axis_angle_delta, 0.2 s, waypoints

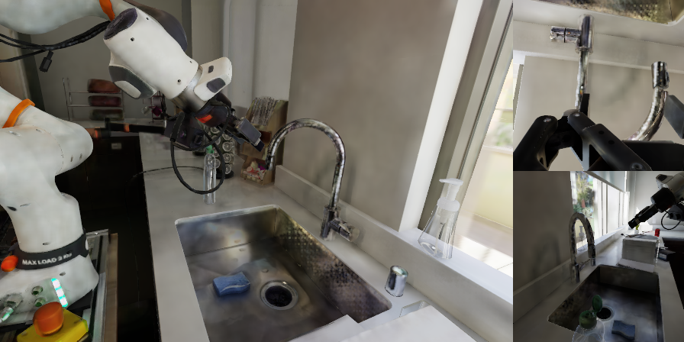R 434 -82 326, 77 14 -63, -19 98 0, 74. Camera 169 -626 455, 44 84 -31, 89 -45 6

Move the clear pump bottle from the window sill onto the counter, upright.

position: 4.9 -8.4 -0.8; rotation: 0.01 0.04 -1.00 8.1; gripper: 8.0
